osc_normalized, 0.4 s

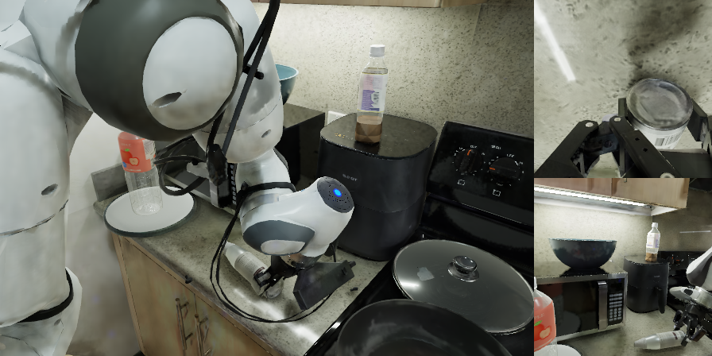R 478 39 26, 9 45 -89, -98 21 0, 54. Camera -13 -332 618, 70 54 -46, 61 -79 0

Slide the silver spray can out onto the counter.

[-0.002, 0.010, -0.004, 0.003, 0.002, 0.003, -0.83]
